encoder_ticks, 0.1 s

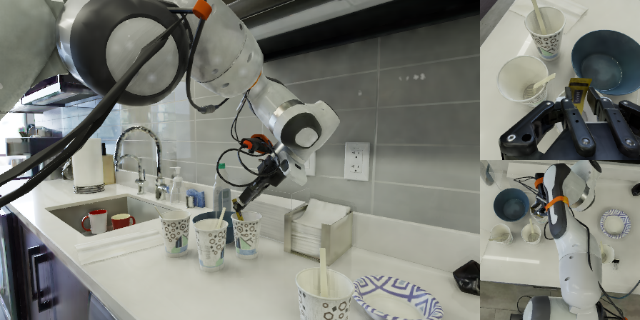R joints -31 40 32 -78 18 96 64, 649 69 144, -25 63 -74, 94 34 -2, 28. Camera 106 -423 345, 74 67 -10, 67 -74 -1
1701,2505,2411,1160,2256,3136,2779,28

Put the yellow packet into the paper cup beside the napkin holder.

1698,2538,2412,1181,2258,3134,2757,0
